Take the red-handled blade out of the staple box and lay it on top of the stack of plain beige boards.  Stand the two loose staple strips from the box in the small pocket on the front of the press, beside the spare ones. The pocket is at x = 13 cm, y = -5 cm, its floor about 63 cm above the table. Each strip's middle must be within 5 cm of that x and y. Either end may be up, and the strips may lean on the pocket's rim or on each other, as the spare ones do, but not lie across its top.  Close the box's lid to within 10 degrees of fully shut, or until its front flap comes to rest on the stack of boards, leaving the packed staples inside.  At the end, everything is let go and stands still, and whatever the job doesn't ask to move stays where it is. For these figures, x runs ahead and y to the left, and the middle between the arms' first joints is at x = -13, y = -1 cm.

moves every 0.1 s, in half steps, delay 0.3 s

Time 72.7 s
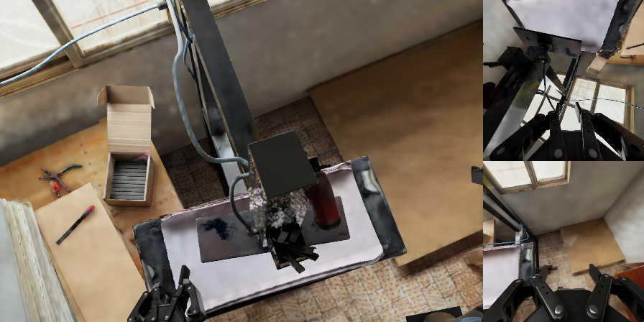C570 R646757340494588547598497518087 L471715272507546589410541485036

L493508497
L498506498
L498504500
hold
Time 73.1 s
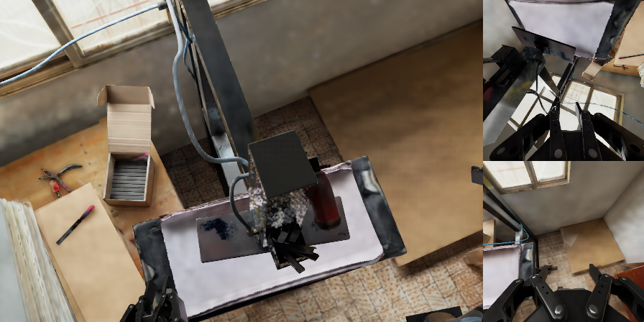C570 R646757340494588547598497518087 L468717270506547588412544482036

hold
hold
hold
hold
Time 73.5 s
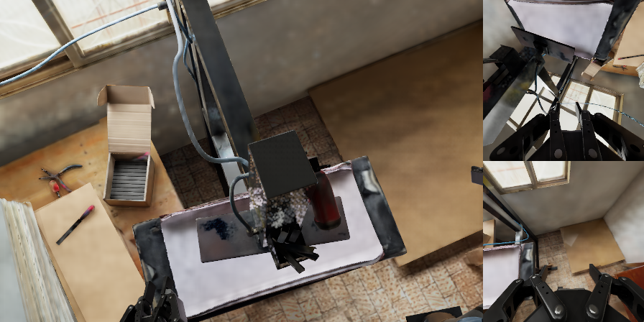C570 R646757340494588547598497518087 L468718270506548588412543482036

L501506510498498498500
L503524536491490495500
L503552578482480490500
L498590628471464484500
L483632678460448477500
L460678722451432471500
L460650684460442475500
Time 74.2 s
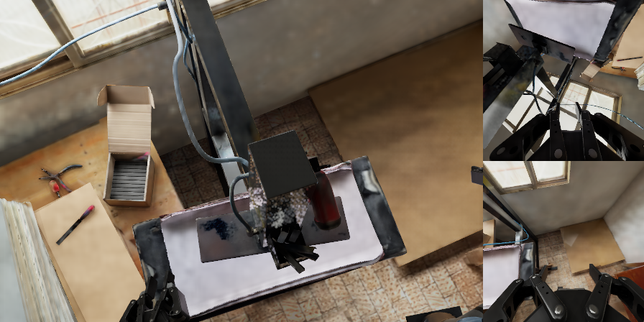C570 R646757340494588547598497518087 L468723279501553585415545473036

L429686704455430470500
L439640648468446476500
L402686674461430469500
L420644629470446476500
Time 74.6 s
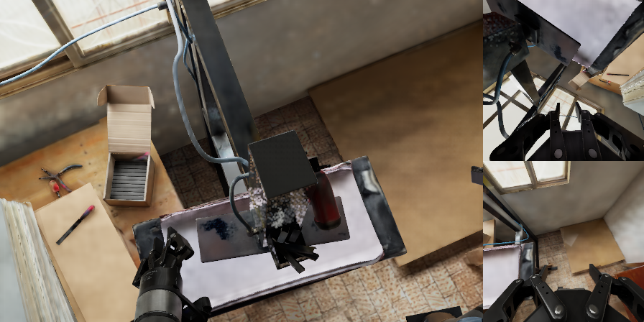C570 R646757340494588547598497518087 L465740300489566574428546448036

L375700654463426469500
L397656614472442476500
L349714631463420469500
L379666596472438476500
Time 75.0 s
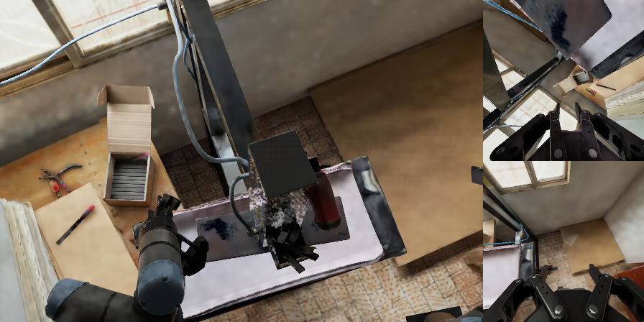C570 R646757340494588547598497518087 L455760319479578559450543425036

L329722604463416469500
L365674574473434478500
L321726573465414471500
L362674548474434477500
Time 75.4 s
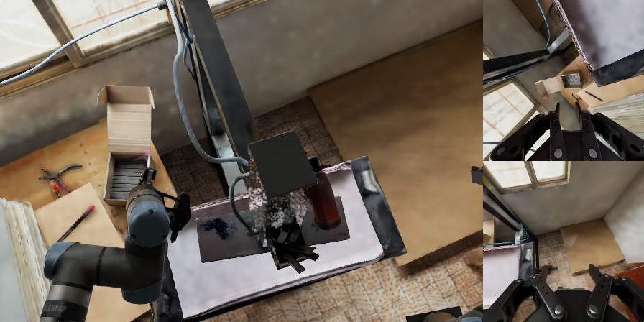C570 R646757340494588547598497518087 L437786335474589538483535408036

L322720540468416472500
L364668524477434479500
L332708510470418476500
L373660500477438481500
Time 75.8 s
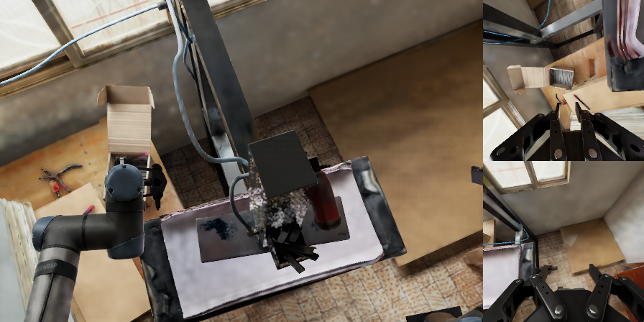C570 R646757340494588547598497518087 L417810342475595518516523404036

L348690486474424477500
L342706470473418478500
L373666472477434481500
L377666461477434481500
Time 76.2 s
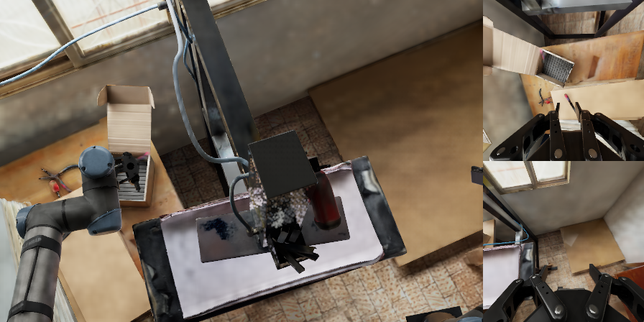C570 R646757340494588547598497518087 L402829343479598503542512410036

L395644459480442485500
L418616463482452488500
L443580472489466492500
L467548483493478495500
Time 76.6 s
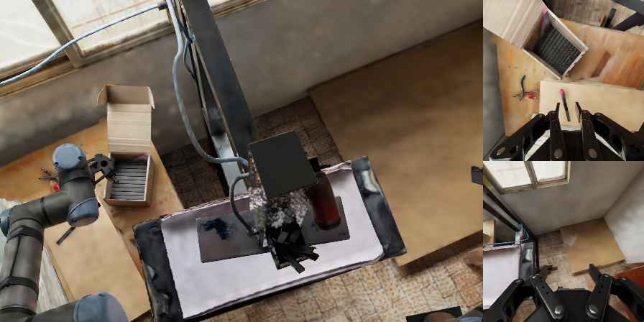C570 R646757340494588547598497518087 L386851339489599488567499426036

L482526490495488497500
L491512495498494498500
L496506499
hold
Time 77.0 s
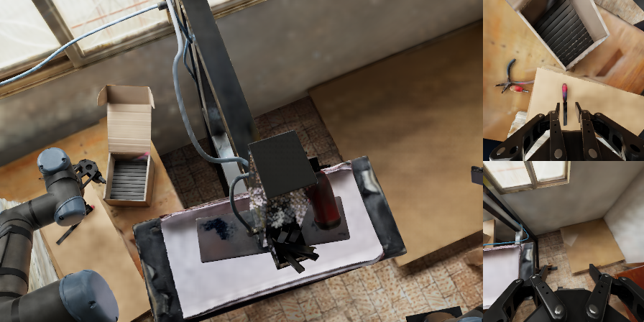C570 R646757340494588547598497518087 L379860336494598483576493436036

hold
hold
hold
hold
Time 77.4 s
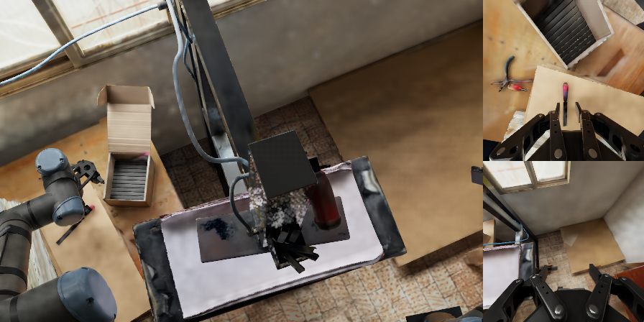C570 R646757340494588547598497518087 L379861336495598482577492437036

L500510500500500500494
L500522500500500500494
L500532500500500500494
L500540500
L502544498
L502546498
L502544498
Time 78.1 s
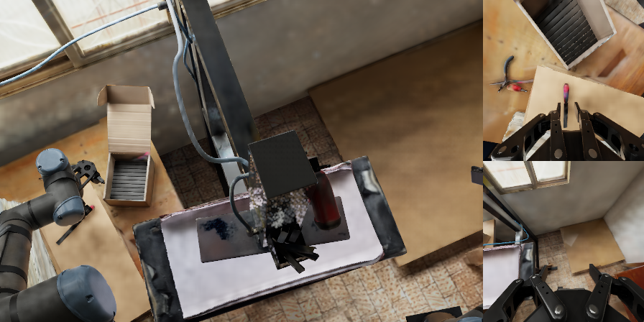C570 R646757340494588547598497518087 L378864336495598482577493437030

L502540498
L502534498
L500528498
L500520500
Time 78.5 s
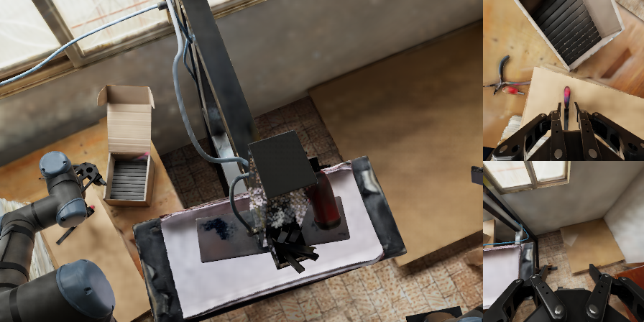C570 R646757340494588547598497518087 L378868336495598482577492437030

L500514500
L500508498500500500470
L502504498500500500470
L502502498500500500470
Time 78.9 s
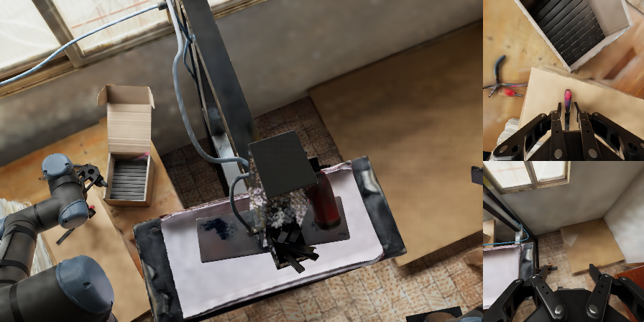C570 R646757340494588547598497518087 L378871336495598482577492437030

hold
L502502500500500500479
L500500500500500500486
L500500500500500500487
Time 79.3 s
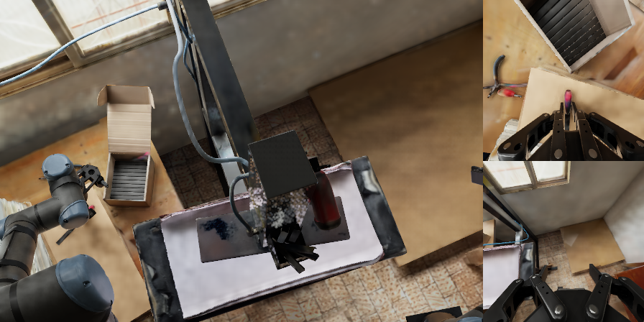C570 R646757340494588547598497518087 L378872336495598482577493437014

L500500500500500500487
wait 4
L494494503500494500490
L489486506500488500490
L480486513500478500490
L472486518500470500490
L469492521500464500490
L467496523500462500490
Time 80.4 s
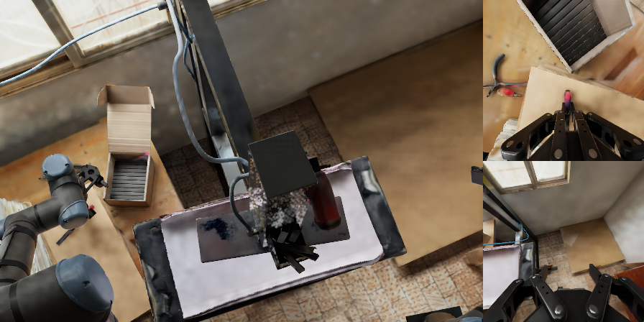C570 R646757340494588547598497518087 L378871336495598482579492439014

L472498518500470500490
L478504515500476500490
L482510513500482500490
L487508508500488500490
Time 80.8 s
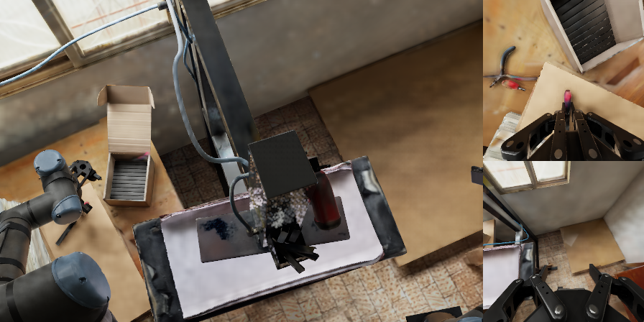C570 R646757340494588547598497518087 L374871338498598481587492451014

L491506505500492500490
L495502505500494500517
L496500503502498500517
L496500503502498500517
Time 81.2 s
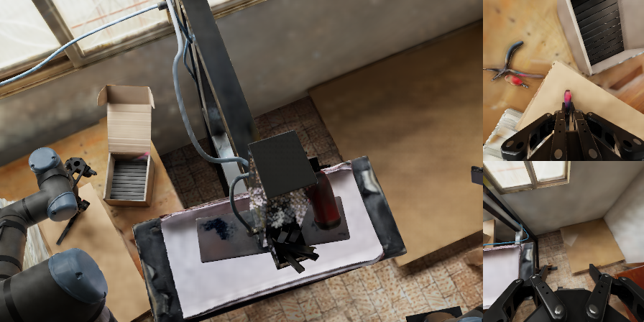C570 R646757340494588547598497518087 L372872340500598481590492458014

L498500502502500500517
L498500502500500500514
hold
hold
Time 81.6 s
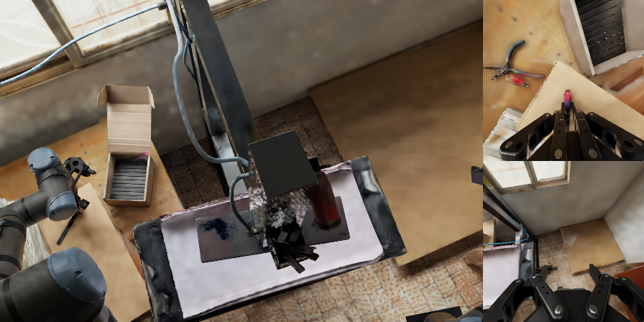C570 R646757340494588547598497518087 L372872340500598481591492459030

hold
hold
hold
hold
hold
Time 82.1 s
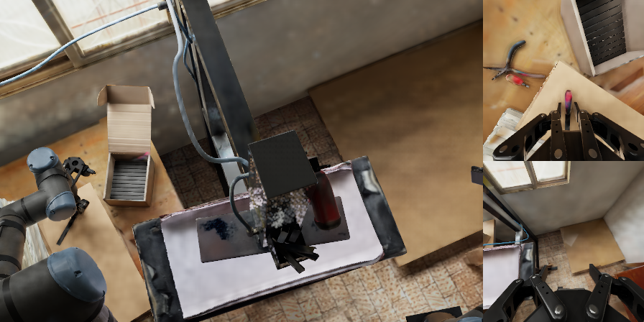C570 R646757340494588547598497518087 L372872340500598481591492459031

L502488500
L500478500
L500466500
L500456500
L500452500
L500450500
L500462500
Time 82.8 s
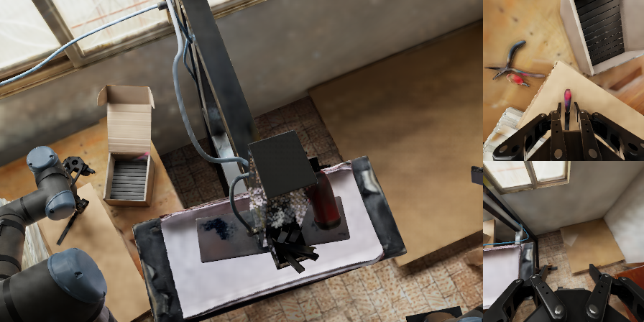C570 R646757340494588547598497518087 L372870340500598481591492459031

L498472500
L498482500
L498490502
L498494502
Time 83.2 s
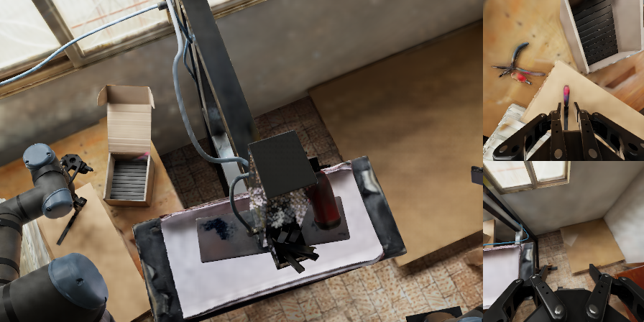C570 R646757340494588547598497518087 L372865340500598481591492459031

L498496502
hold
hold
hold
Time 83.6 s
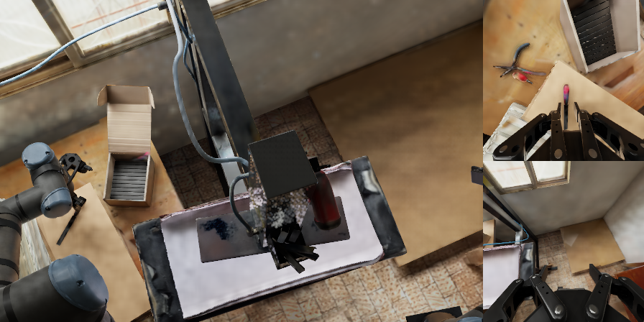C570 R646757340494588547598497518087 L372864340500598481591492459031

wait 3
L501502504502502500500
L501504520501508494500
L502506544504516487500
L504512572505528479500
L508518598508540469500
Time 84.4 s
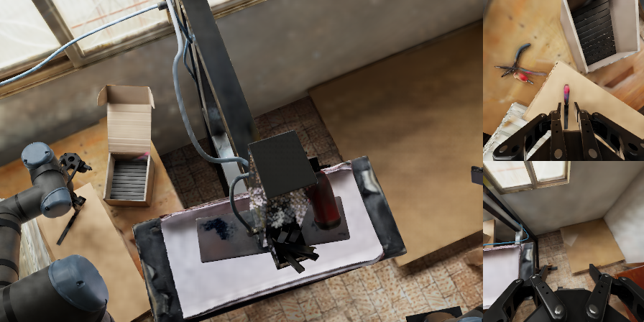C570 R646757340494588547598497518087 L372863340500598481590492458031

L510520624511552462500
L513524644516560455500
L515526659521568450500
L518526669527572448500
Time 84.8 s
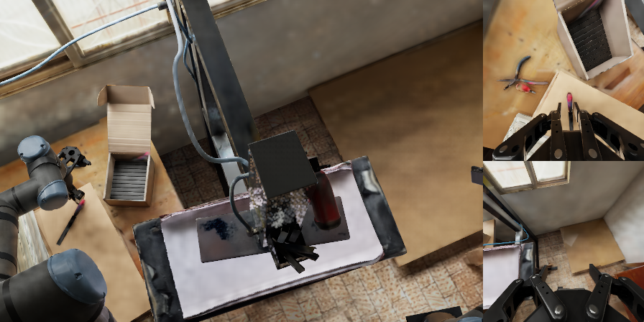C570 R646757340494588547598497518087 L372864350507598484583485447031

L521526673530576445500
L523526672537576446500
L526526666541576446500
L527524658545572449500
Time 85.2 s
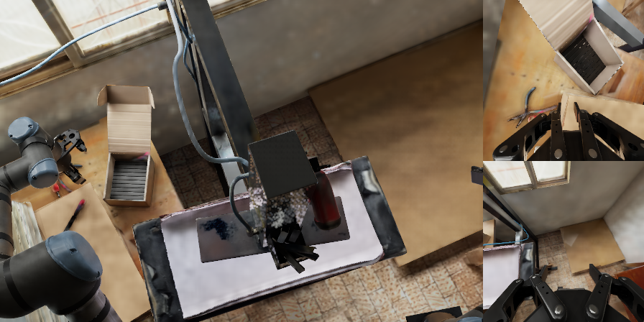C570 R646757340494588547598497518087 L374867372526596489557476421031

L527522644546568453500
L527520628546562457500
L526516611545554461500
L523514592540546468500
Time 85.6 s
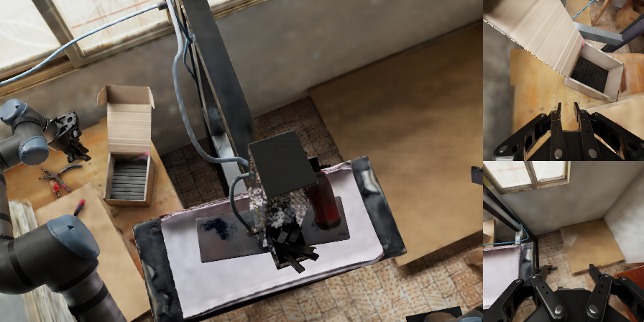C570 R646757340494588547598497518087 L377869390542591494529481406031

L519512572535536475500
L513510551526526482500
L511508531516516488500
L507508517509510493500
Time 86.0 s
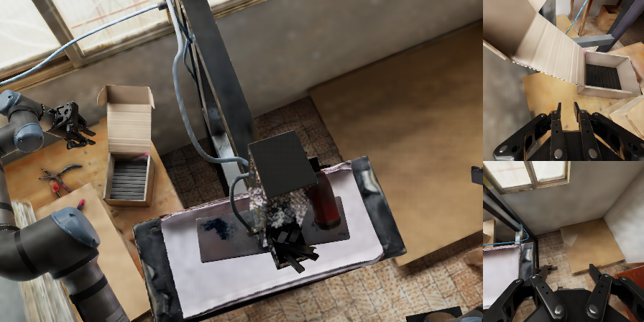C570 R646757340494588547598497518087 L380871404555583500504498400031

L505506507503504495500
L502506502
L502506500
L502506500
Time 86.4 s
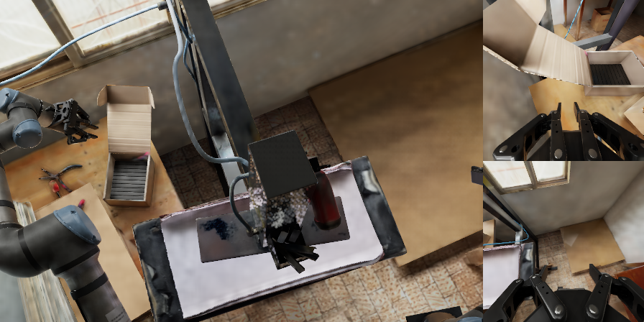C570 R646757340494588547598497518087 L381871407559581502499503400031

L502506498
L500504498
hold
hold
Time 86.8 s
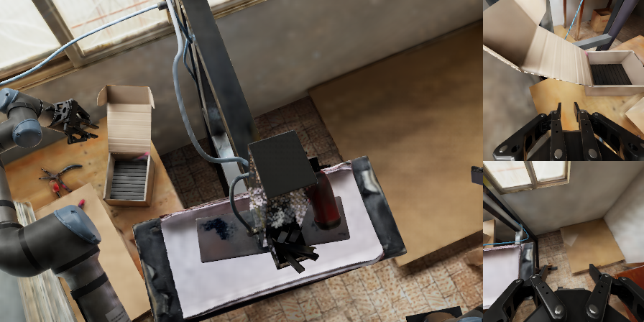C570 R646757340494588547598497518087 L381871407559581502498503400031

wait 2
L510506503500500500470
L519514505500500500470
L521514507500500500470
L530520510
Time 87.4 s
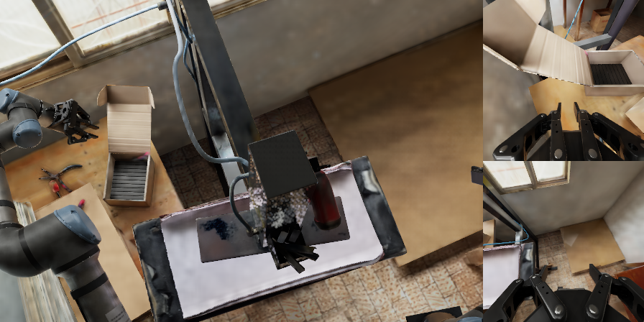C570 R646757340494588547598497518087 L381872407559581501498503400031

L534522509500500500479
L530520510500500500493
L534522509
L536522511
